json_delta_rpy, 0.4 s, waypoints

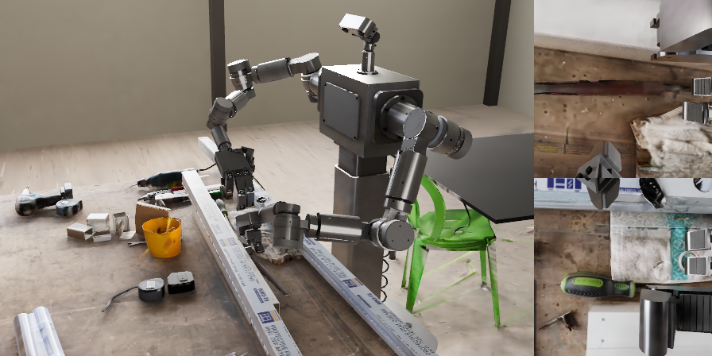R 348 -202 89, -26 -20 -95, -50 -81 31, 92, tips -59 -43 148, -88 -147 147, -64 -168 144, -6 -90 63. L 387 158 45, -29 32 -90, 49 -76 -43, 95, tips -59 63 141, -79 166 130, -63 201 127, -11 105 33. Camera 943 1678 861, -32 -88 -34, -94 34 0

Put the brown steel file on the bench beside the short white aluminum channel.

{"right": {"position": {"x": -0.1, "y": 0.1, "z": -0.1}, "grip": 0.75, "thumb": {"thumb_x": 0.1, "thumb_y": -0.8, "thumb_z": -0.3}, "index": {"index_x": 0.3, "index_y": 0.5, "index_z": -0.1}, "middle": {"middle_x": 0.3, "middle_y": 0.6, "middle_z": 0.0}, "ring": {"ring_x": -0.1, "ring_y": 0.1, "ring_z": -0.5}}, "left": {"position": {"x": -0.4, "y": 5.7, "z": -0.3}, "rotation": {"roll": 0.3, "pitch": 0.2, "yaw": 0.0}, "thumb": {"thumb_x": 0.8, "thumb_y": 0.0, "thumb_z": -0.2}, "index": {"index_x": 0.4, "index_y": -0.8, "index_z": 0.0}, "middle": {"middle_x": -0.3, "middle_y": 0.5, "middle_z": -0.1}}}
